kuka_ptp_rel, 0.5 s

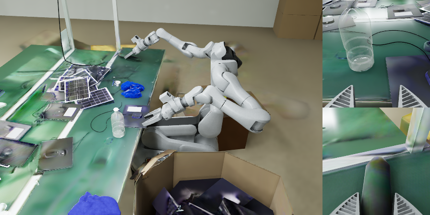R joints -42 -52 -6 -77 68 -66 -27, 730 -579 24, 73 -26 -63, -33 -94 0, 46. L joints 152 42 -85 -160 -111 48 37, 390 374 79, 84 5 -54, 3 -100 -5, 61. Camera 129 1623 1037, 11 -82 -56, -99 -14 0

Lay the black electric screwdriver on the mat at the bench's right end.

R: PTP_REL {A1 -2.72, A2 -2.88, A3 0.76, A4 -1.62, A5 4.49, A6 1.38, A7 -2.32}
R: GRIP(42.5)
L: PTP_REL {A1 -0.50, A2 5.72, A3 3.57, A4 1.26, A5 -0.24, A6 -3.44, A7 2.98}
L: GRIP(61.6)
